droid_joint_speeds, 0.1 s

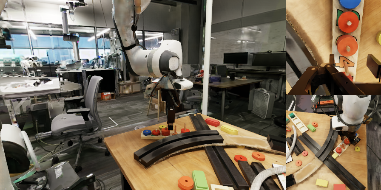R joints 13 25 -1 -121 1 147 57, 565 131 54, -1 2 -100, 71 71 1, 55. Camera 83 -277 338, 62 75 -23, 77 -64 -3

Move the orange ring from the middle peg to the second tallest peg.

[0.05, -0.01, 0.01, -0.06, -0.01, 0.05, 0.07, 0.33]
